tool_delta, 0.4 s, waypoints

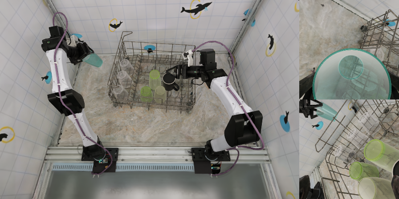R 90 668 535, -86 37 35, 50 66 56, 95. L -373 668 661, 28 78 56, 85 -48 24, 75. Camera 954, -3 87 49, 100 4 0

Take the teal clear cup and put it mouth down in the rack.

R527451487519538556501 L452618430439496467459
